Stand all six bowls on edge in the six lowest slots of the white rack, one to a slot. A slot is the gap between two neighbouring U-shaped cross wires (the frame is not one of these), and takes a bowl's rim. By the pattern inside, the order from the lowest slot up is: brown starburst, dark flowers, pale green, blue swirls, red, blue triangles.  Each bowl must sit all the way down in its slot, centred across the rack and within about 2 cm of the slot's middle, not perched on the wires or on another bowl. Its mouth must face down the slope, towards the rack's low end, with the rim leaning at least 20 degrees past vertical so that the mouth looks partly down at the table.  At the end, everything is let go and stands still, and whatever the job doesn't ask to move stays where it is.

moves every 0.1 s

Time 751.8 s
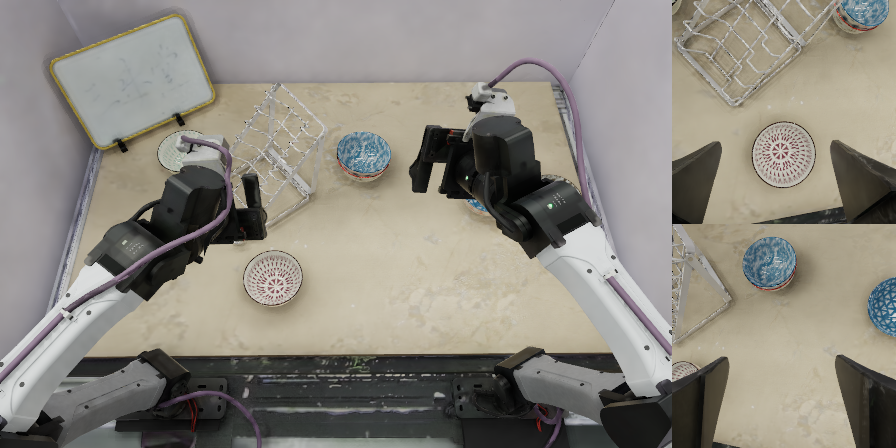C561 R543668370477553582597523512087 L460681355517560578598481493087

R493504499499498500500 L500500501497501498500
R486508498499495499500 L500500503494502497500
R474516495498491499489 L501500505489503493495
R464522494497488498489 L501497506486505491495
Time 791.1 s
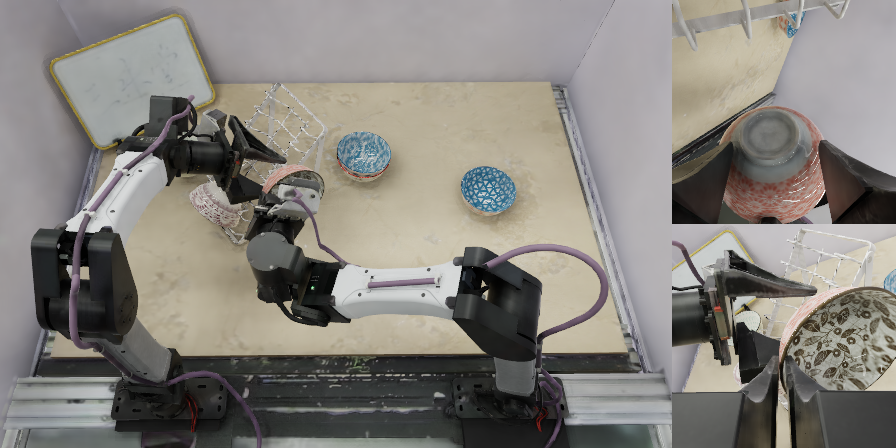C561 R472679365490503599591540508004 L475688378584547528536414537068

L505508504501497503500
L506507503501498503500
L505506503501498503500
L503505503500498503500
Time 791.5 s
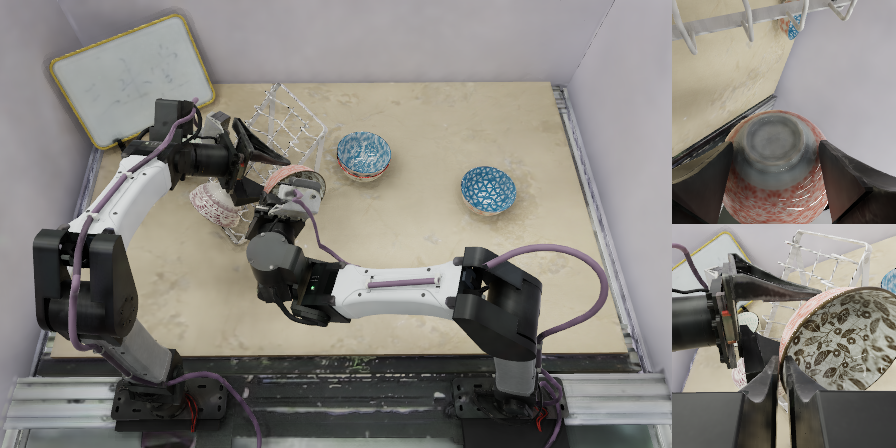C561 R472679365491503600592540507004 L476689378584547528536414536068

L502504503500498502500
L501504502500498502493
L501504502500499502493
L502504502500499502491
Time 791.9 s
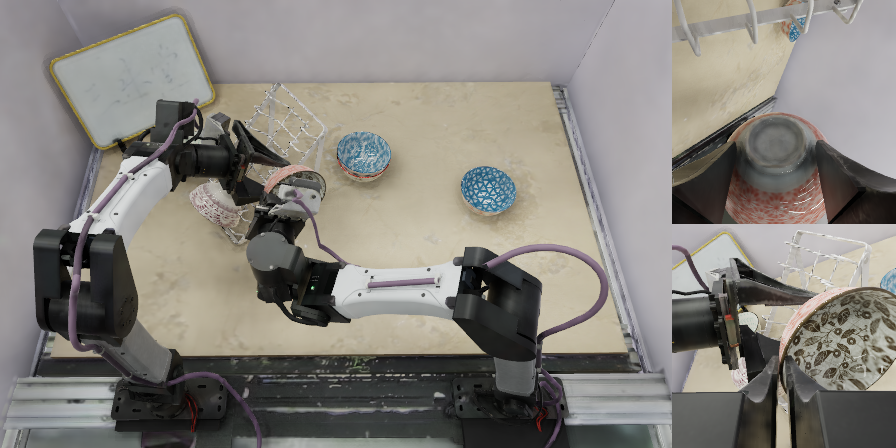C561 R472679365491503600592540507004 L477690378583548529536415537062

L502502502501499502495
L502502501501499501492
L502502500500500501494
L502502499500500501492
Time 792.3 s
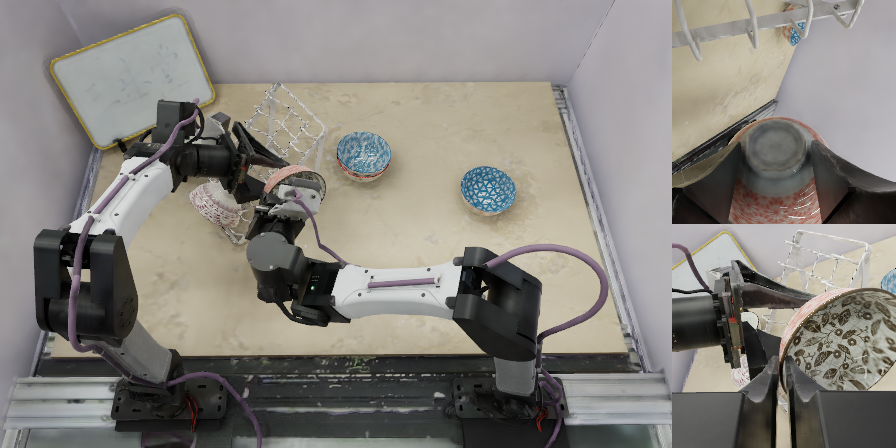C561 R472679365491503600592539507004 L477690379582548530537415537055

L503502499500501501495
L502501498500501500460
L502501498499501500460
L502501497500502500460
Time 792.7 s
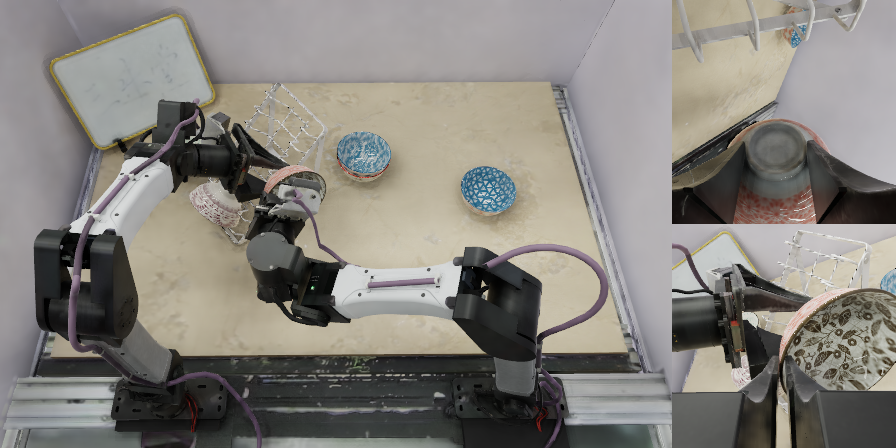C561 R472679365491503600592539507004 L477690379582549531537415537049

L502500497500502500460
L502500497500502500460
L502500497
L502500497
L502500498
L502500498
L502500498
L502500498
L502500498
L502500498
L502500498
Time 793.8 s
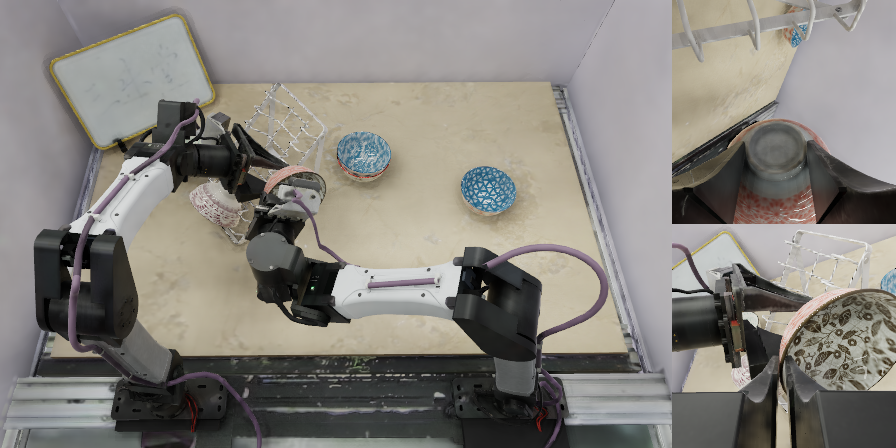C561 R472679365491503600592539507004 L477690379582549531537415537049

L502500498
L502500498
L502500499
L502500499
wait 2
R499500499500499500523
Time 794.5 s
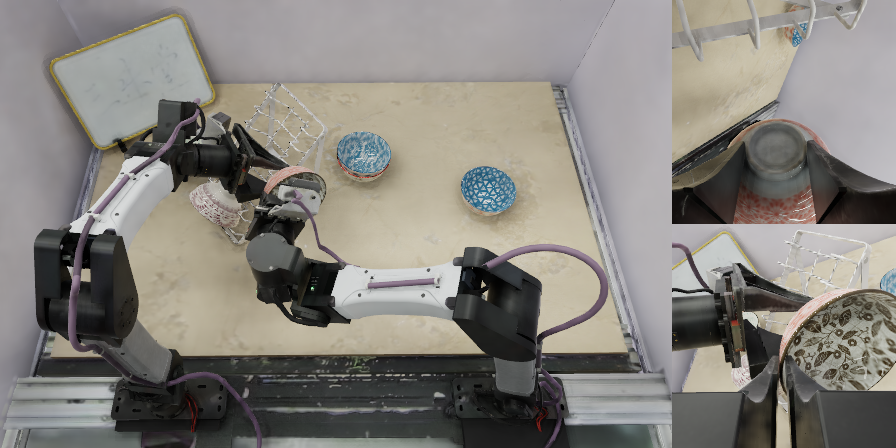C561 R472679365491503600592539507005 L477690378582550530538415537049

R499500499500499500523
R499500500500499500520
R504501501 L494498505499497498490
R504501501 L494498506499496498490
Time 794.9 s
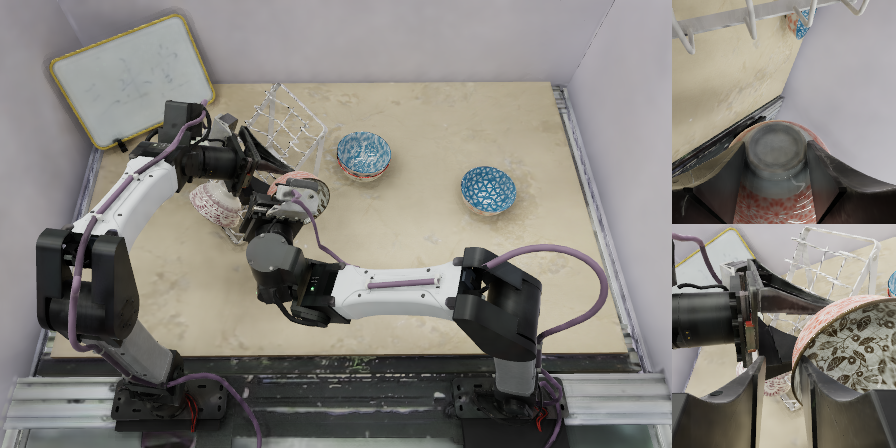C561 R471679365488503599591540509026 L479691377582550527540415535049

R504501500 L494498506499496498490
R504501500 L494498506499496498490
R505501496 L495499506499496499490
R506500493 L496500505499497499490
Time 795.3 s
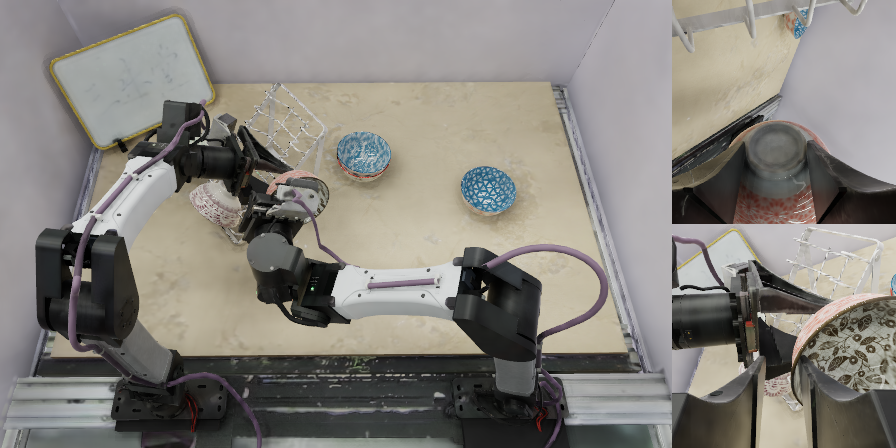C561 R471679365488503599591541510026 L479690377583549527539415536049

R508499482500502498500 L496499507
R511497472500503498500 L495500509
R516495467499502497500 L492499513502499501490
R522493466499502497500 L490497518503499502490
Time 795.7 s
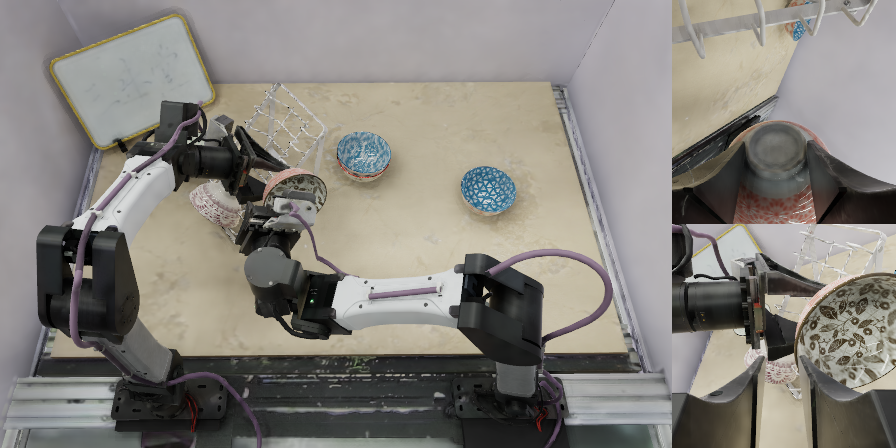C561 R469678358485503599590541513026 L477691378583549527537416539049

R532493480498500495500 L487492519509501504490
R541497495497499492500 L484488516515503506490
R547504508495496488505 L482488511521506509490
R548508516494493487505 L481489507524508511490
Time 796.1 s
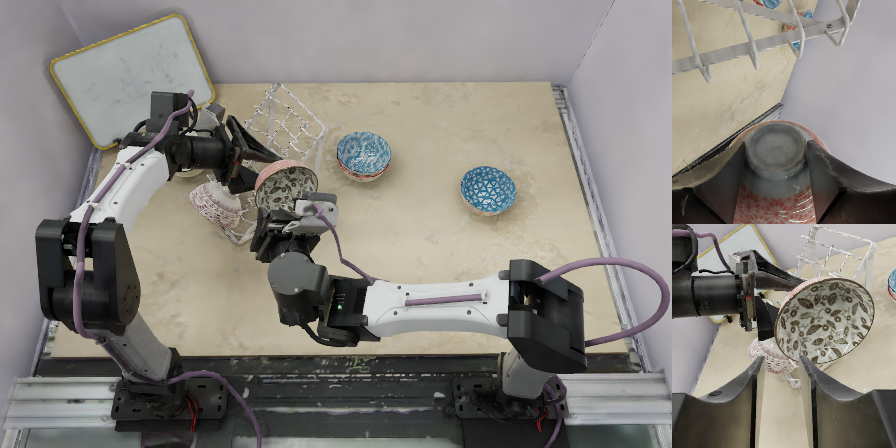C561 R477672355479504598589541518029 L473690383581549531540414531049

R548512521493491485507 L481489505526509513490
R546515521492489485500 L480488505528510514490
R541518519492488484500 L480486504529510515490
R538521517491488484500 L479484504531509516490
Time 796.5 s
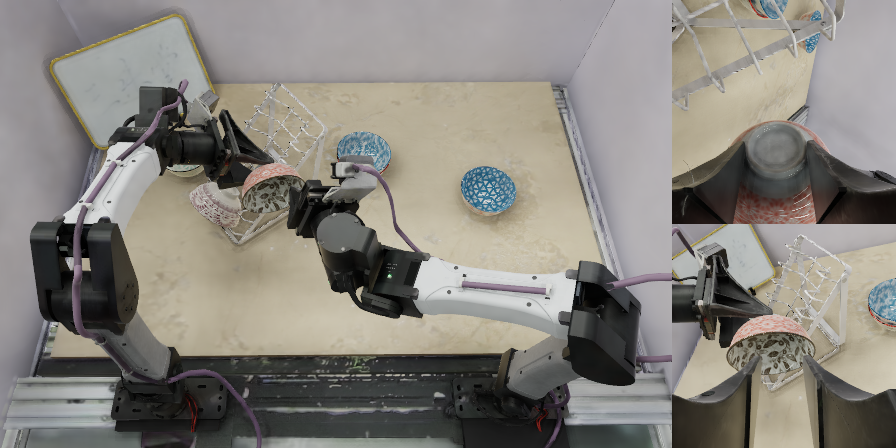C561 R490670363470510595589537525033 L468690384580550534549414510049

R534523513491489484500 L478483503532509516490
R532524510492489484500 L478481503532509517490
R523524503494492486500 L477482504532509518490
R516523498495495488500 L477484505532508518490
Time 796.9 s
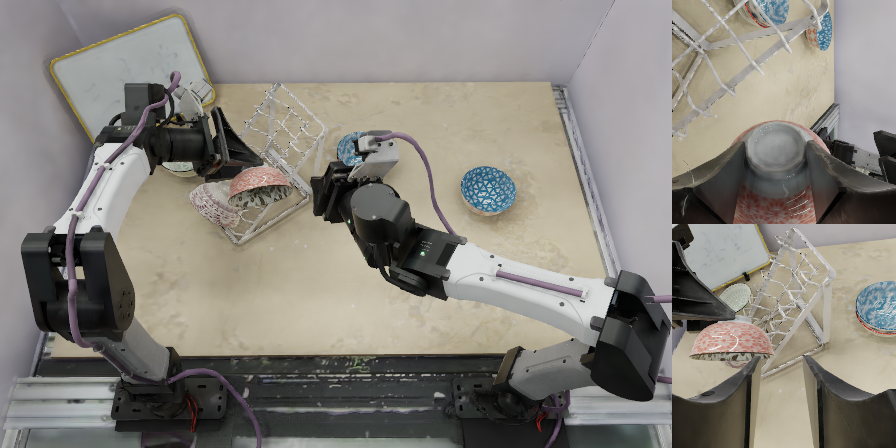C561 R497671368461517591589534531033 L463687384579549538557419485049

R510521496497498490500 L477485506532508519490
R510520497498500491500 L477484506532508519490
R511517498499502492500 L477485506531508519490
R512516499499503493500 L477486507531508519490
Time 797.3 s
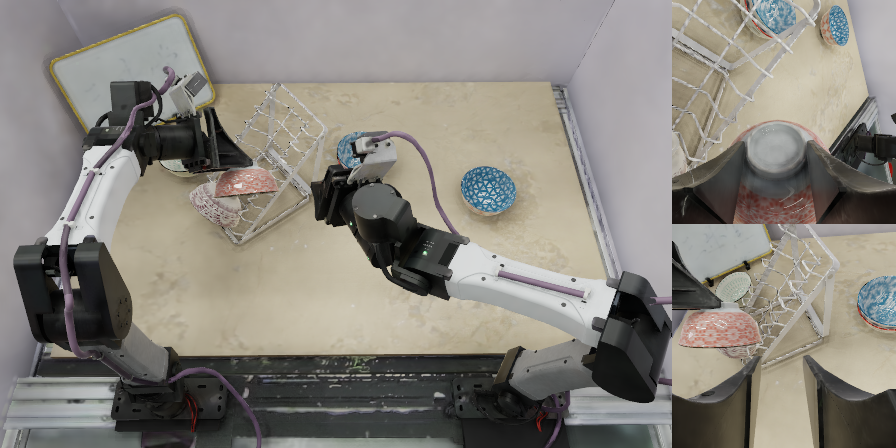C561 R497674366459521589589531534033 L459685385577547543563433462049

R511513500499503494500 L476486507531508520490
R510506501500504496500 L476486507531508520490
R507500501501503498500 L476486507531508520490
R504498501 L476487507530508520490
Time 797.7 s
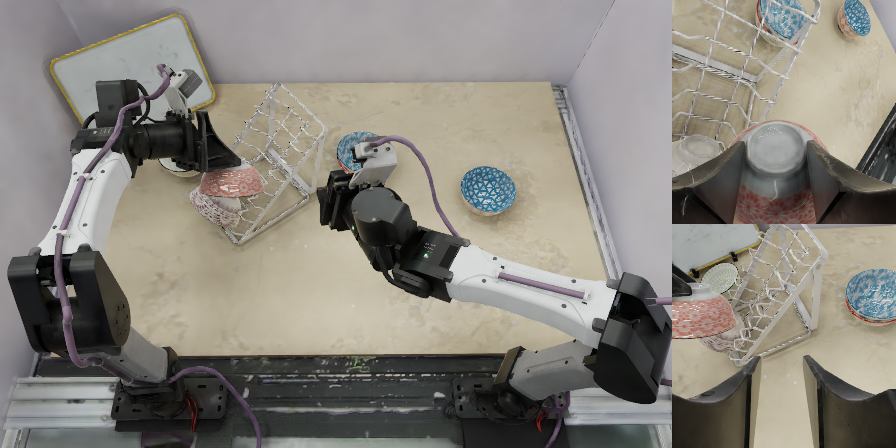C561 R499676366461523589591527532033 L453683386575546548566452443049

R503498502 L477489507530508520490
L477490506530509520490
L478494506530509520490
L479498506530509520490
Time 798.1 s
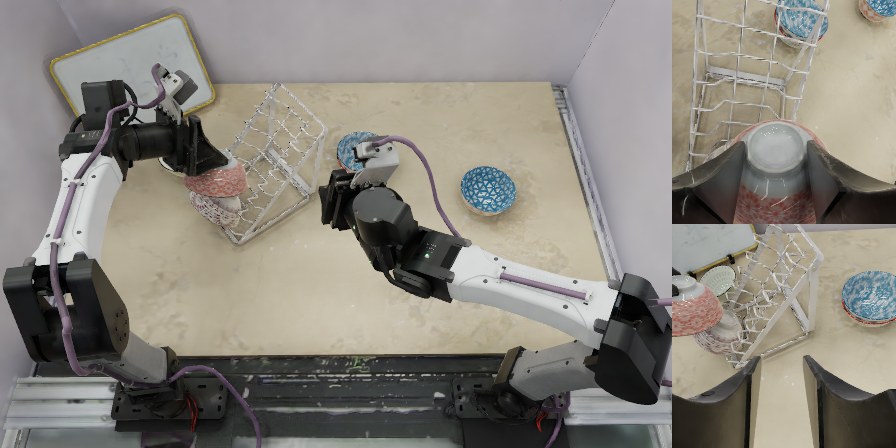C561 R499676367463523590591526531033 L448682387573545552566475429049

L484504505524507516490
L489505505518505512490
L493504505514503509490
L494502505512502508490
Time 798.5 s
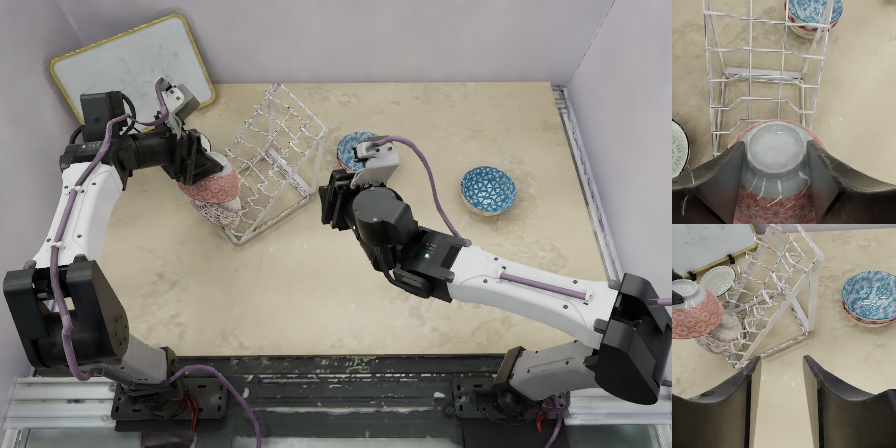C561 R499676367463523590591526531033 L446687387572545553564488424049

L494501504511501507490
L494500504510501506490
L494500504510501506490
L494498504509500506490
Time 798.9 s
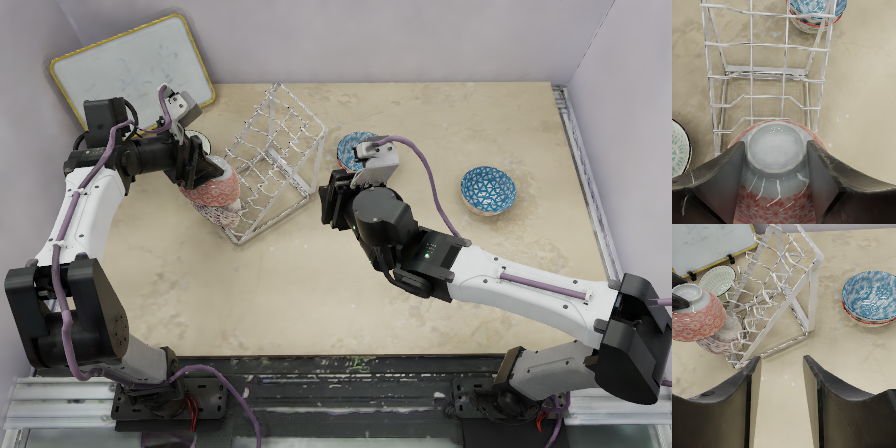C561 R499676367463523590591526531033 L445690387572545554563490423049

L495496504509500505490
L495493503508500505490
L495492503508500505490
L496491503508500505490
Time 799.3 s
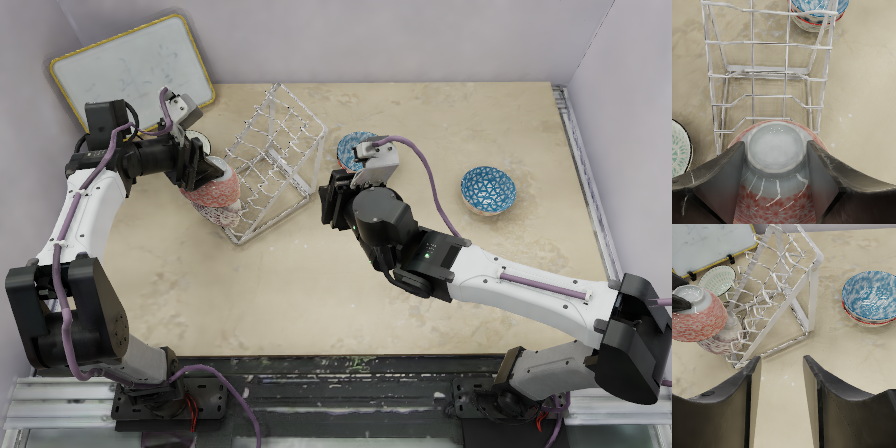C561 R499676367463523590591526531033 L445690388572544554563492423049

L496491503508500505490
L496492502507500504490
L496496502504499503490
L496501502
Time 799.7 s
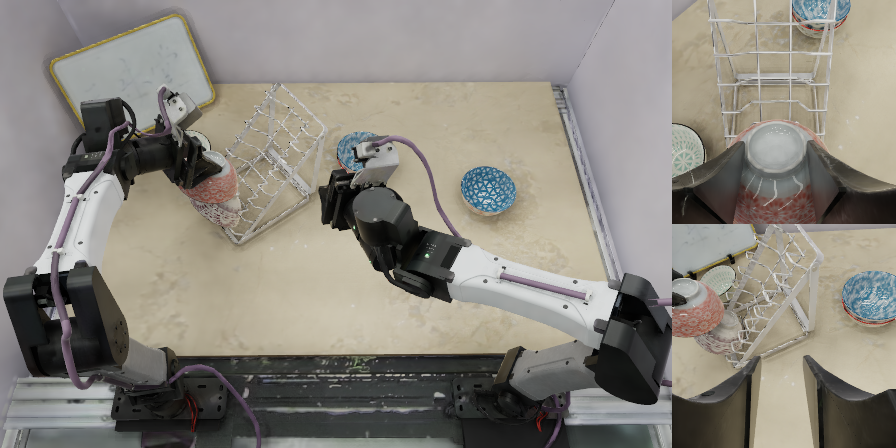C561 R499676366462523590591526532033 L445687388571542556562499422049

L497504502
L498504501
L498504501
L499503501
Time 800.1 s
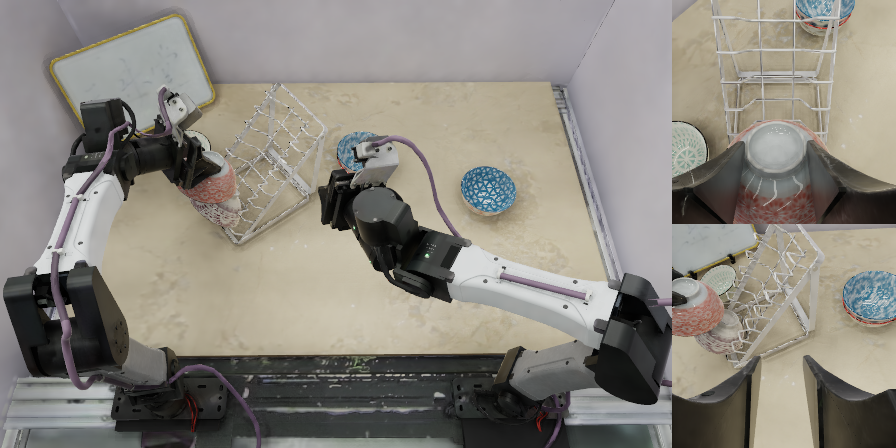C561 R499676366462523590591526532033 L444688388570543557563499422049

L499502501
hold
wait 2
L500495506507501497490
L500489511515502495490
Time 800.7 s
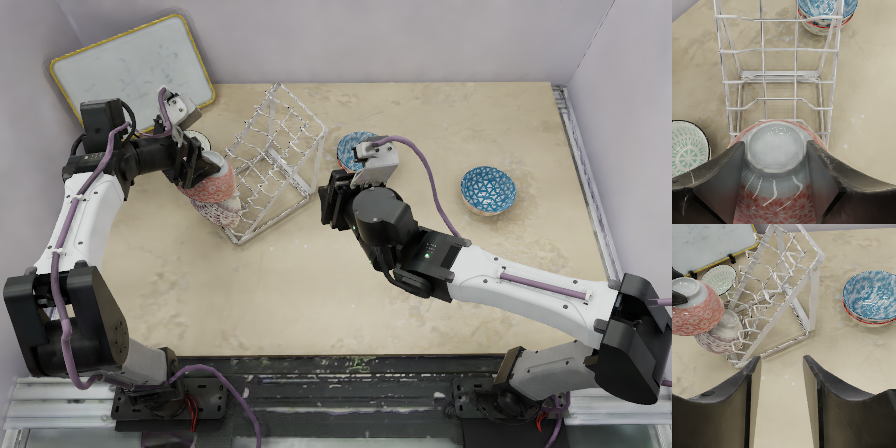C561 R499676366462523590591526532033 L444688389569542558564501423049

L498500508514501494490
L498508501510501494490
L502510498506501495490
L506509497504502495490
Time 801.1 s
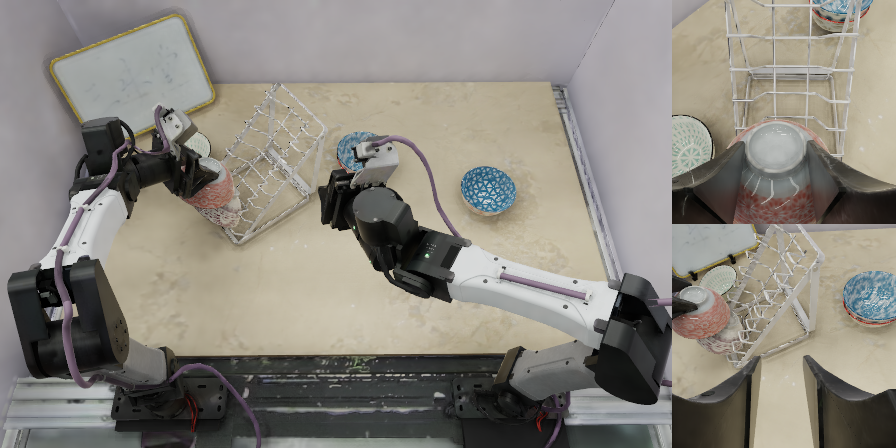C561 R499676366462523590591526532033 L441696390569538562566503425049

L509508498502503496490
L509510497500503497490
L509513496497502499490
L509517496494502500490
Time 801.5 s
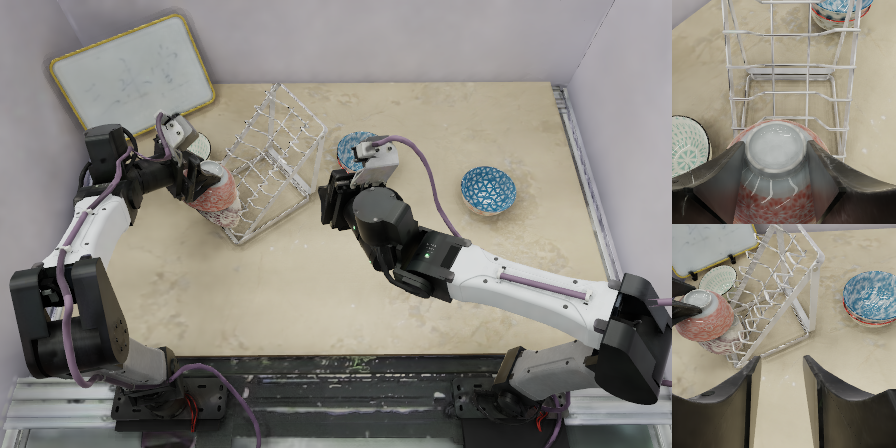C561 R499676366462523590591526532033 L442698390570536562566504425049

L508518496493501501490
L508518497492501502490
L507516497492500503490
L506514498492500504490
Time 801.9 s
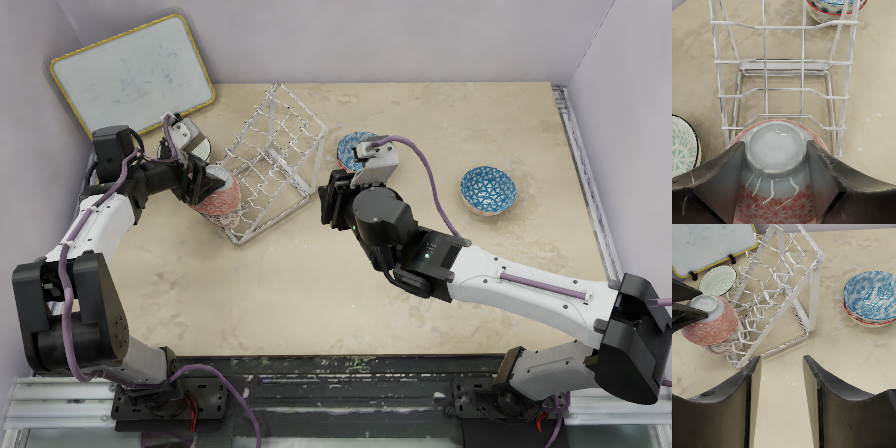C561 R499676366462523590591526532033 L444701389570539560565501424049

L504512499493500505490
L503511500492500506490
L502507502493500506490
L503505502493500506490
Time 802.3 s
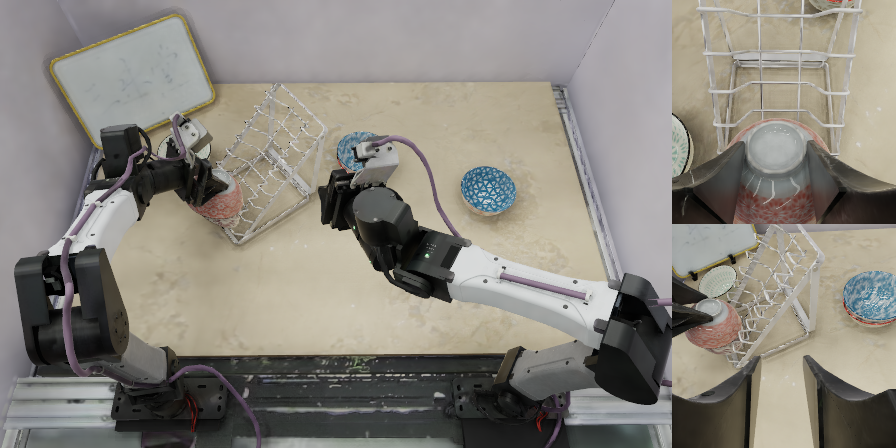C561 R499676366462523590591526532033 L445704389569544558565500424049

L503506502494499506490
L503506502494499507490
L503506502494500507490
L503505503494500507490
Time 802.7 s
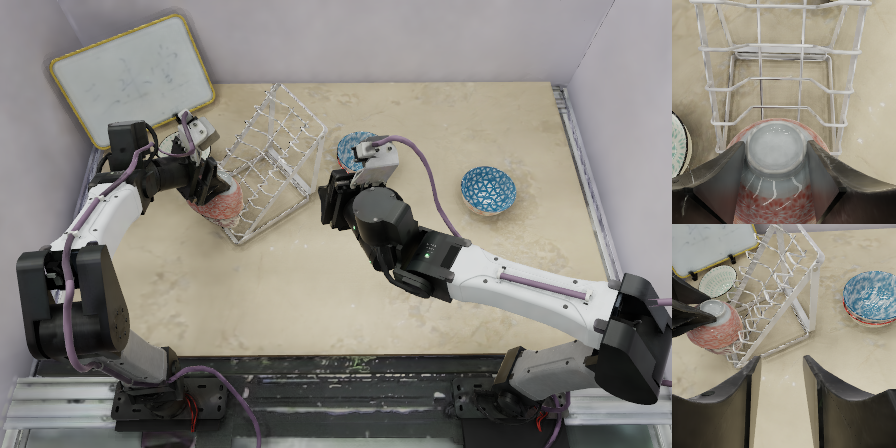C561 R499676366462523590591526532033 L445705390566550556565500424049

L504505502494500507490
L504506502493500507490
L505507502493500507490
L504508502492500507490
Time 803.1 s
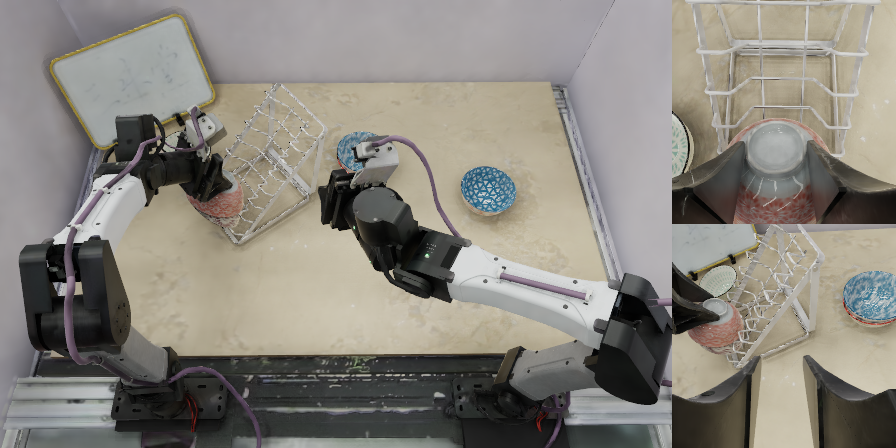C561 R499676366462523590591526532033 L446706391563555555565501424049

L504508501492500507490
L504509500491500507490
L504509499491500508490
L504510499491500508490
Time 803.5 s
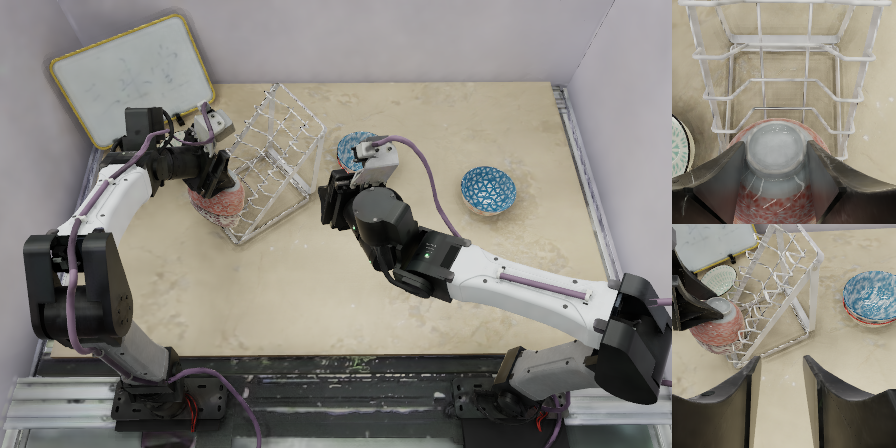C561 R499676366462523590591526532033 L447707393560560552565501424049

L504510498490500508490
L504511497490499508490
L503511497490499509490
L503511496490499509490
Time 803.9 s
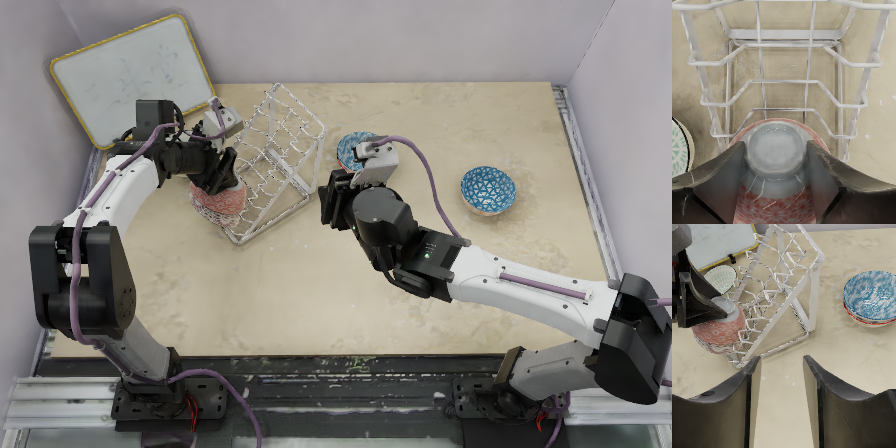C561 R499676366462523590591526532033 L449708394557566550565502424049

L504510497491500507490
L505508499493501505490
L506507500495501504490
L507506502496502503490
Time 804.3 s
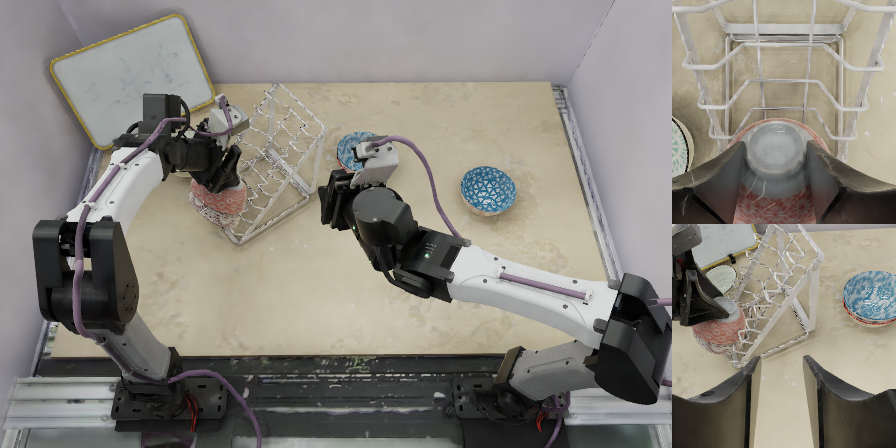C561 R499676366462523590591526532033 L449708394554570547565501424049

L507505503496502503490
L507505502497502502490
L507505502497501502490
L506505502
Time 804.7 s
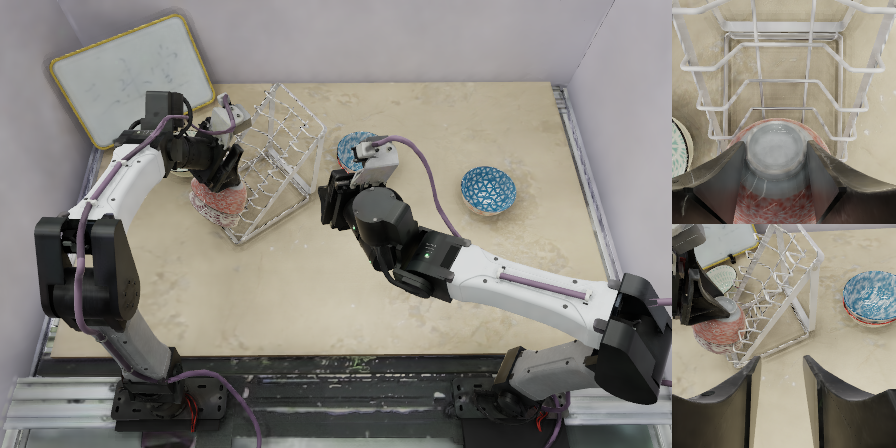C561 R499676366462523590591526532033 L449708394553571546565501424049

L506505502
L506504502
L506504502
L505504502
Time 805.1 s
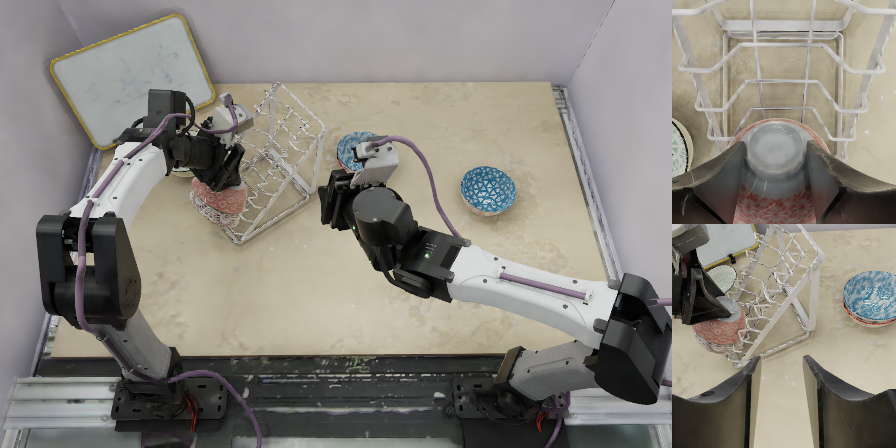C561 R499676366462523590591526532033 L450709395552572545565501424049

L504504501
L503503500
L503503500
L503503499
L503503499
L502503500
L503502500
L502502500
L502502500
L502502499
L502502500
L502502499
L505503500500501498490
L507504500
L507504500
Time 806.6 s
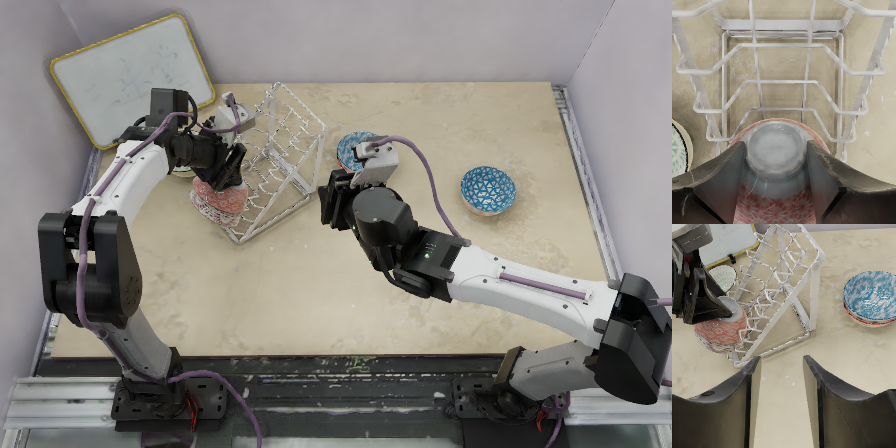C561 R499676366462523590591526532033 L450709395552573545564501424049

L507504500
L506504499
L505504498
L505504497
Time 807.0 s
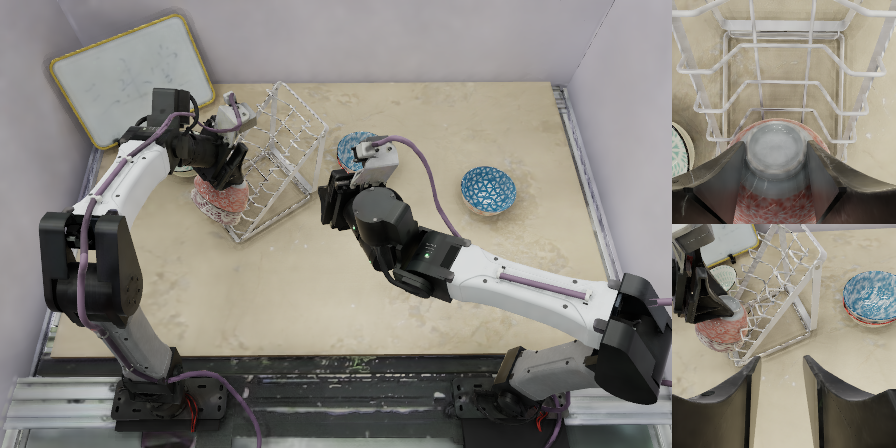C561 R499676366462523590591526532033 L451709396552572546564502423049

L505503497
L505504497
L505504497
L504504497
L504503496
L503503495
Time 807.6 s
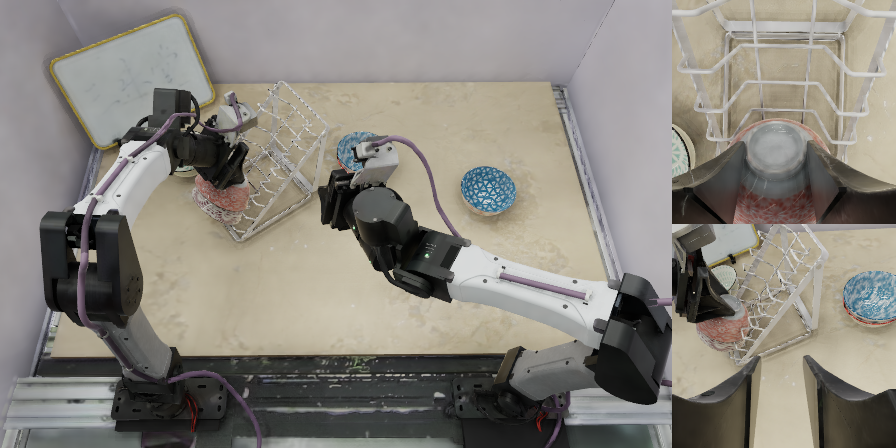C561 R499676366462523590591526532033 L451709396552572546564502423049

L503503495
L503503495
L502502497499501499490
L500500500500500500490
L500500500500500500514
L500500500500500500513
L500497499500500500512
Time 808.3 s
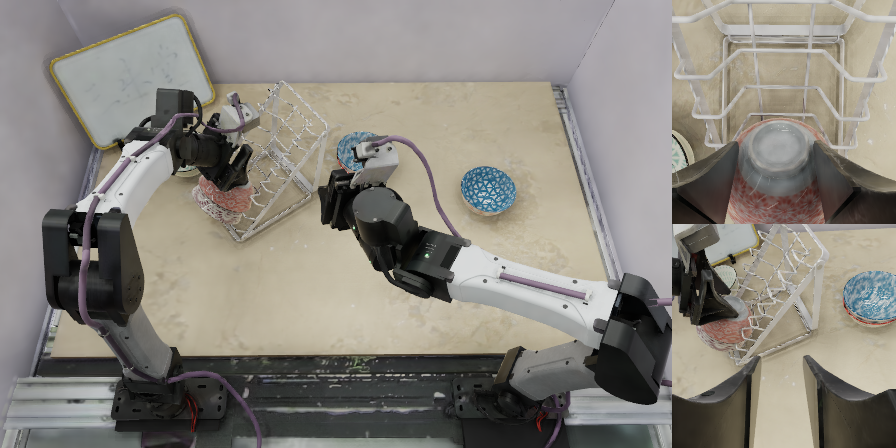C561 R499676366462523590591526532033 L453710397553571546563502423060

L495493496
L489481493
L486472491
L481463487
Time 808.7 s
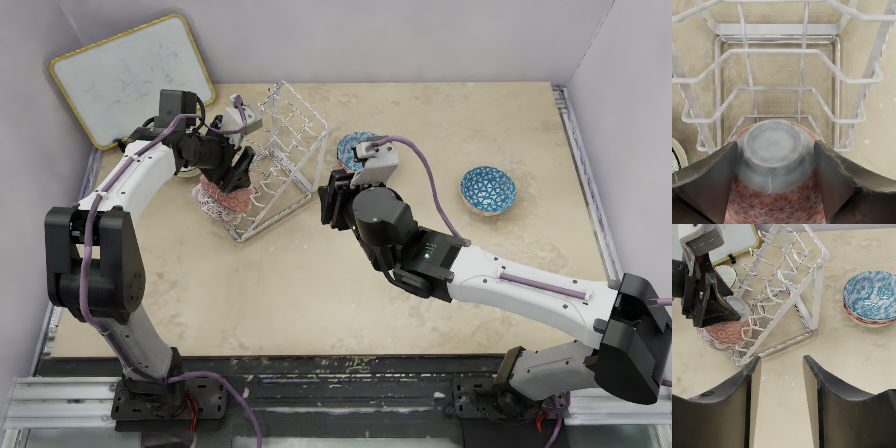C561 R499676366462523590591526532033 L453710396554572544563501422060

L477452484
L471447483500494500500
L466445484499490499500
L465455488495484498500
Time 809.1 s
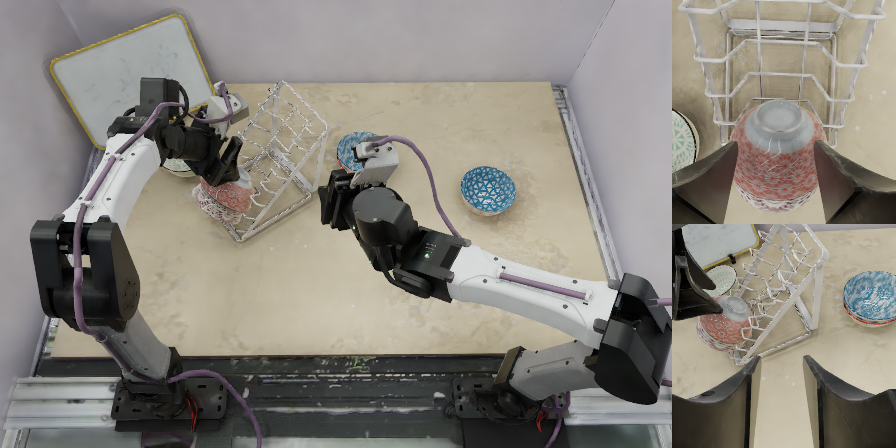C561 R499676366462523590591526532033 L448701394553572546566499425060

L467467490492480497500
L469477492489476496493
L470482494488474496493
L468485498488472497492
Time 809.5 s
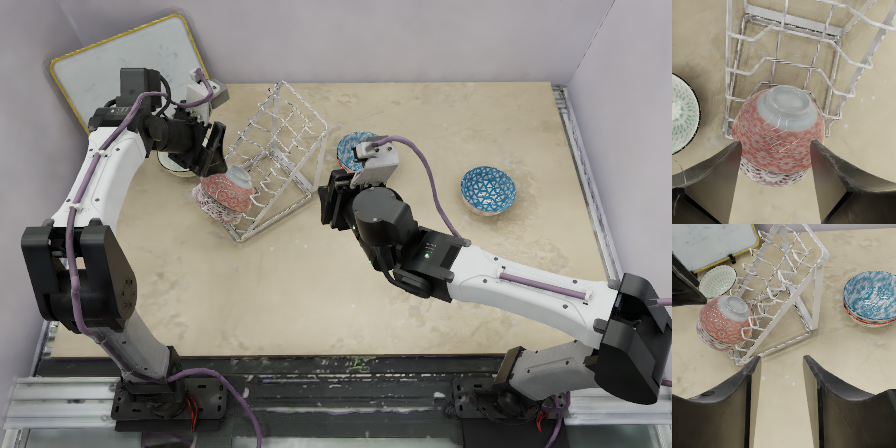C561 R499676366462523590591526532033 L443696394549573548578488438054

L467489501487470497500
L466494502486470497495
L466496502486469497500
L466495502487469497495
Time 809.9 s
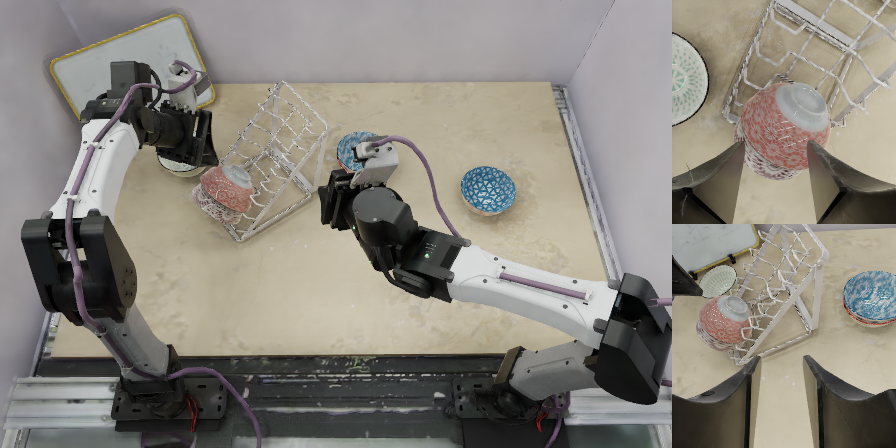C561 R499676366462523590591526532033 L438698396542576549589477460049

L466494502488469498500
L467494502488469498495
L466494502488469498500
L466495502488469498494
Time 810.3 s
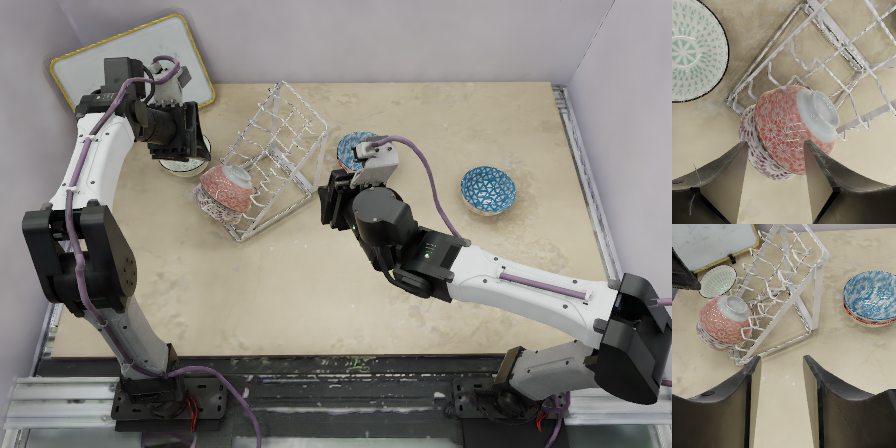C561 R499676366462523590591526532033 L433699398535580549594469485043

L466495501488469498500
L466495501488469498495
L467495500488469498500
L466495500488469498495
